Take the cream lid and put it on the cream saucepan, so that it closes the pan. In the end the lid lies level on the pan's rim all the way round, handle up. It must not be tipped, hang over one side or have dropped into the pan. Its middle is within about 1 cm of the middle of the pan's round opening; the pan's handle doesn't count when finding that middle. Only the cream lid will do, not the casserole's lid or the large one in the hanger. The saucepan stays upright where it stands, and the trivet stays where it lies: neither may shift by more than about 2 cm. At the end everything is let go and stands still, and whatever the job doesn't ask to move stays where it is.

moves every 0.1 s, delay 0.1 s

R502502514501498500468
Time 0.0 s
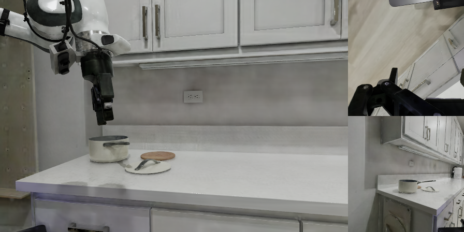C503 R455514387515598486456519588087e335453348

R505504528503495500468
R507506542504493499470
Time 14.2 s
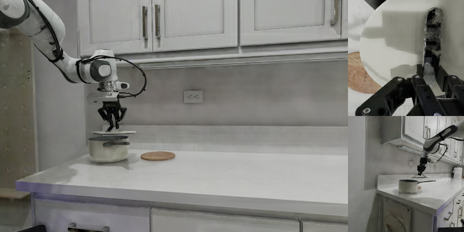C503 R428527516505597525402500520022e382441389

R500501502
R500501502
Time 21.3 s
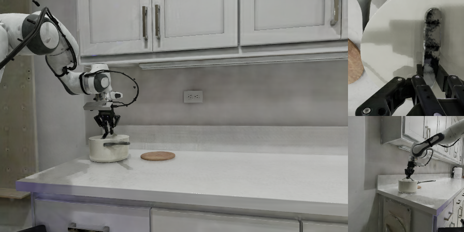C503 R414537542505597524402500520022e390450410

R500501498500500500534
R500499498500500500532
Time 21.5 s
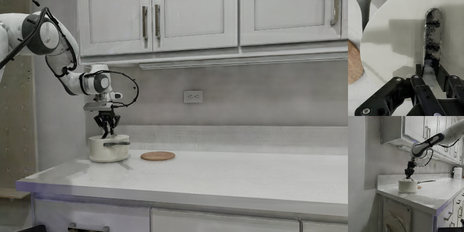C503 R414538541505597524402500520034e390450410

R500497499500500500522
R500496500500500500512
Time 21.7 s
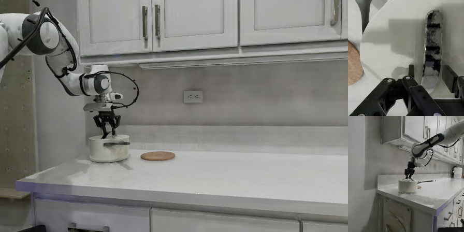C503 R414538541505597524402500520053e390450410

R499496499
R499496499
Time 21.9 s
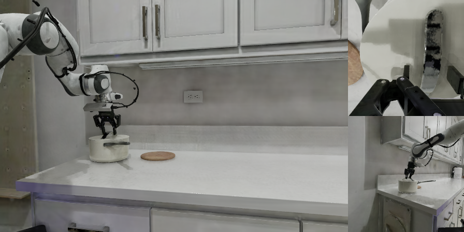C503 R414538541505597524402500520055e390450410

R500496499
R499497499
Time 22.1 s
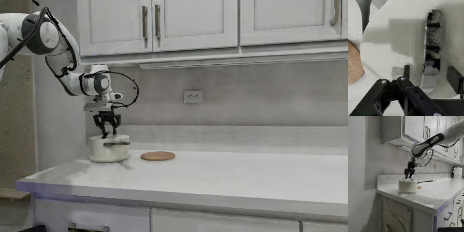C503 R414537541505597525402500520055e390450409

hold
hold
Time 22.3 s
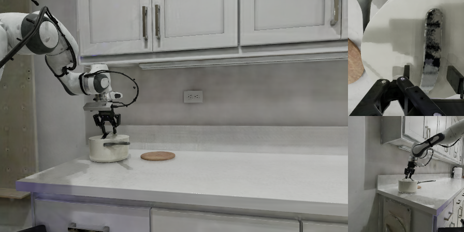C503 R414537542505597525402500520055e390450409

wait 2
R498489493
R497478487
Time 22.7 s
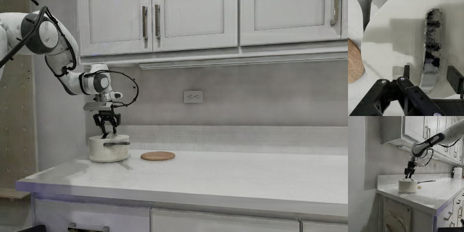C503 R414537541505597525402500520055e389450409

R495459477
R493444469
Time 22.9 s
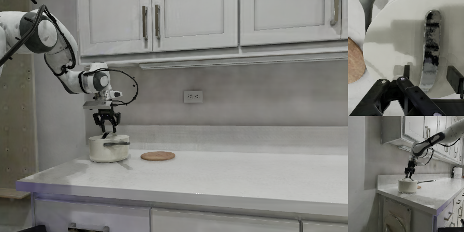C503 R414533540506597524402501520055e388448407

R492435463
R491433460
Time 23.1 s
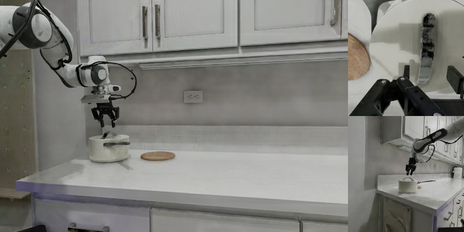C503 R413523536507597524402501521055e386446402

R493454469
R495477479
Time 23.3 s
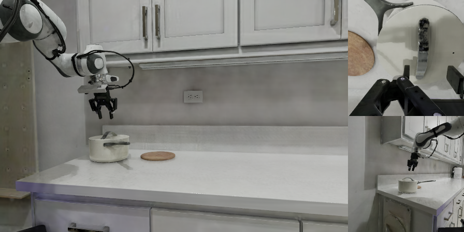C503 R412512531507597525402502522055e383444397

R497497489
R498507496500498502500
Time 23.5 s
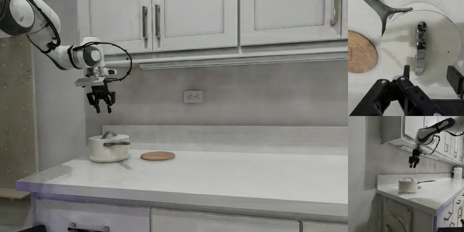C503 R412509528508597525402502522055e382443394

R499508499500498503500
R499505500500498502500
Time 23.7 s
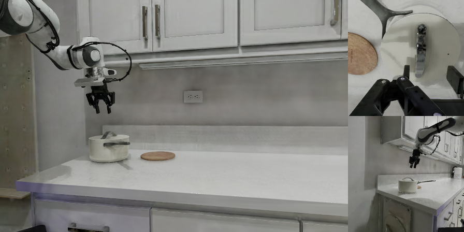C503 R411511528507597524402502522055e382443394

R500502502
R499501503
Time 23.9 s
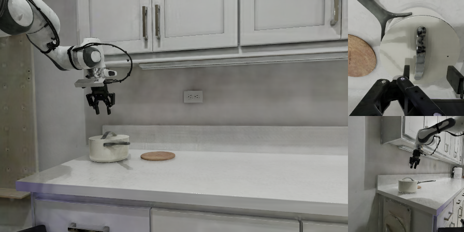C503 R412511527506597524402501521055e382443394

R499500503
R499500503
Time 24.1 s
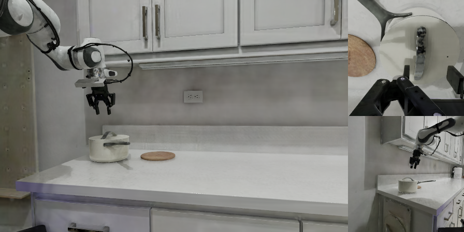C503 R411511527505597524402501520055e382443394

R500500503
R501500503
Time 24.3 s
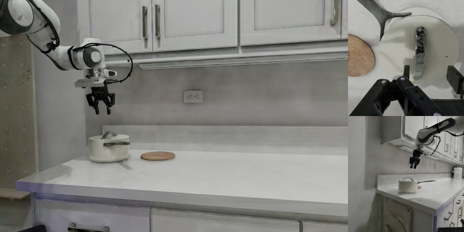C503 R411511528505597524402500520055e382443394

R501501502
hold
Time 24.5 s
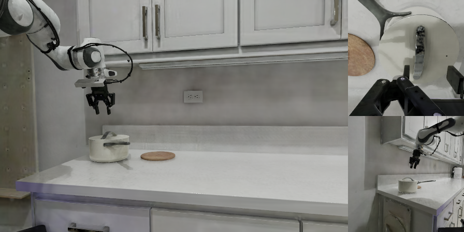C503 R411511528505597524402500520055e382443394

hold
hold
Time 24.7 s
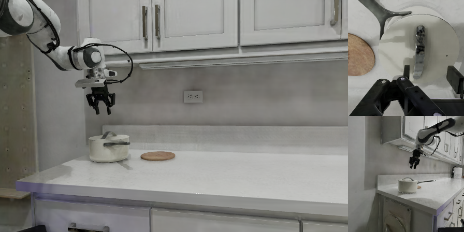C503 R411512528505597524402500520055e382443394

hold
hold
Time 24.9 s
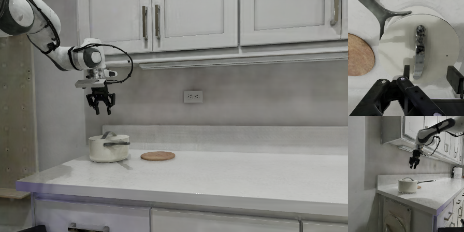C503 R411512528505597524402500520055e382443394

hold
hold
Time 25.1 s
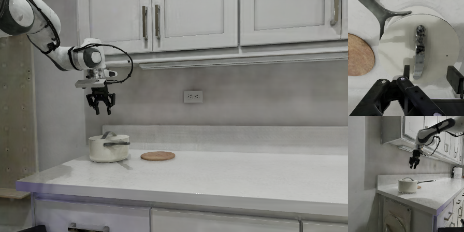C503 R411512528505597524402500520055e382443394

hold
hold
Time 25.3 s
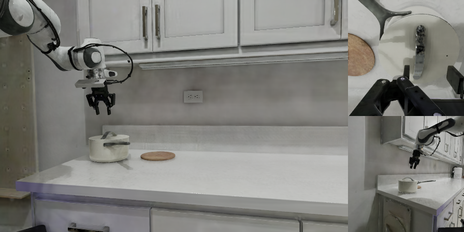C503 R411512528505597524402500520055e382443394

hold
hold
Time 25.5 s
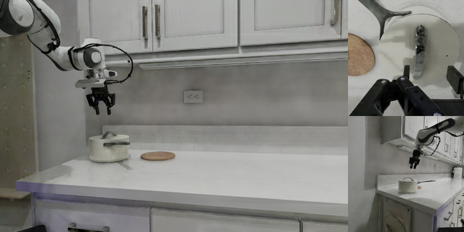C503 R411512528505597524402500520055e382443394

hold
hold
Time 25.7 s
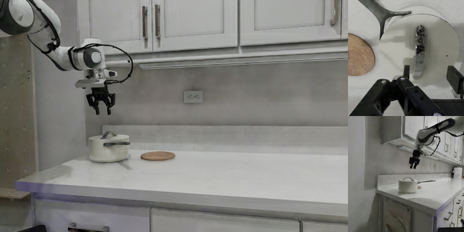C503 R411512528505597524402500520055e382443394

hold
hold
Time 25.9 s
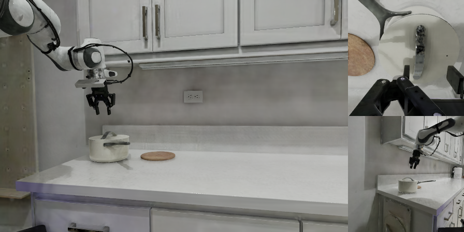C503 R411512528505597524402500520055e382443394

done
